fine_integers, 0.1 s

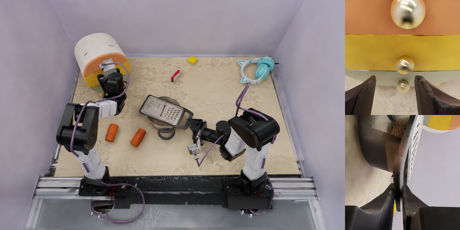R 284 -61 79, 40 89 -22, 9 20 98, 9. L 479 318 136, 85 46 -26, 47 -88 -3, 49. Camera -161 18 974, 47 0 -88, 0 -100 0
28374,-6070,7857,4720,22143,17792,916,47889,31793,13578,-22080,-5292,-16766,4874

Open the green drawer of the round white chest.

28374,-6070,7856,4710,22146,17798,0,44682,30440,8947,-22016,-5426,-16945,4828
